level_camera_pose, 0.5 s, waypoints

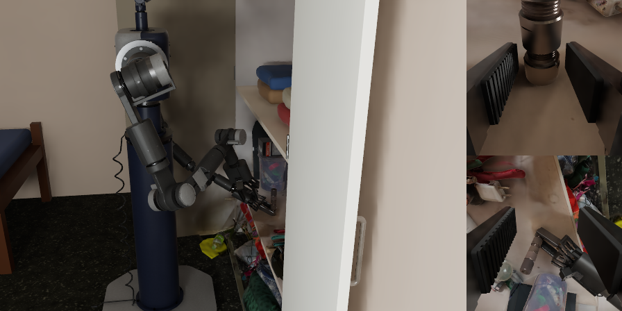R 68 794 1686, 34 87 35, -94 28 22, 48. L 176 957 1891, 85 39 -35, -38 0 -93, 37. Camera 977, 0 34 94, 100 0 0
R517698672534587535406528522048 L544739723585539465462500407037

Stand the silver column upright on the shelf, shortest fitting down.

R517698672534587535406528522049 L539735725586539466463500407050
